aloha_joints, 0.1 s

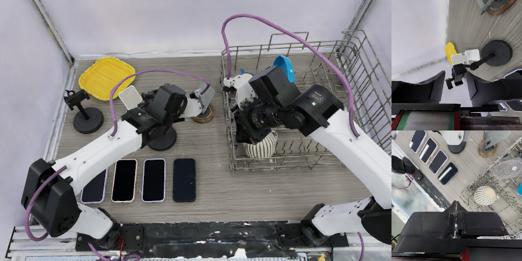R joints 41 77 89 -66 -11 2, 201 -81 276, 29 53 -79, 72 -67 -19, 0. L joints -40 84 66 -27 -34 53, 361 161 213, 81 5 -59, -57 -19 -80, 56. Camera -161 16 945, 50 2 -87, -1 -100 -3
[-0.690, 1.459, 1.150, -0.464, -0.586, 0.925, 0.65, 0.717, 1.342, 1.554, -1.159, -0.198, 0.032, 0.00]

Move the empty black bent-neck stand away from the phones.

[-0.690, 1.463, 1.147, -0.478, -0.583, 0.918, 0.65, 0.717, 1.342, 1.554, -1.159, -0.198, 0.032, 0.00]
